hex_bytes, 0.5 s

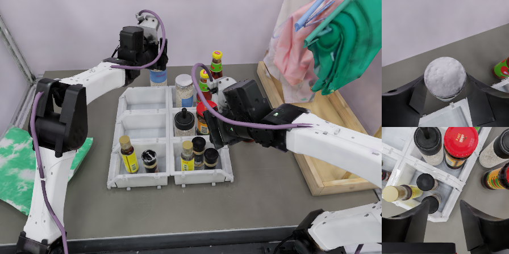R 82 602 485, -36 67 65, 87 -1 49, 55. L -113 593 816, 30 31 90, 95 -1 -31, 60. Camera 765, 0 76 65, 100 0 0

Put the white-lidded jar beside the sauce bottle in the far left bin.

88C93781974688089F57EA167537878377F97F1C87
